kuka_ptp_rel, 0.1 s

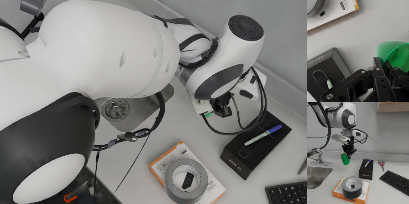R joints -24 13 16 -122 3 138 19, 583 -72 167, 8 9 -99, 50 86 12, 4. Camera 119 -275 897, 41 38 -83, 68 -73 0

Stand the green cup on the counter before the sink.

PTP_REL {A1 -0.04, A2 -0.13, A3 0.06, A4 -0.26, A5 0.03, A6 0.35, A7 0.07}
GRIP(0.0)
